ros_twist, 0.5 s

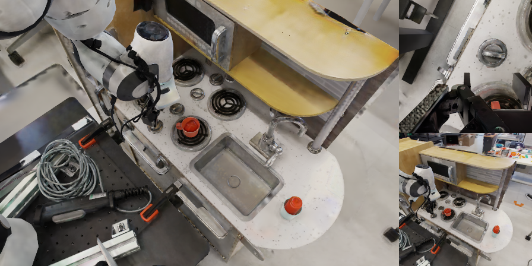R 482 125 96, -7 10 -99, 85 53 -1, 55. Camera 242 -355 897, 33 38 -87, 76 -65 0

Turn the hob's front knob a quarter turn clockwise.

twist: {linear: {x: 0.000, y: 0.001, z: 0.001}, angular: {x: 0.00, y: 0.00, z: 0.00}}
gripper: {position: 0.056}
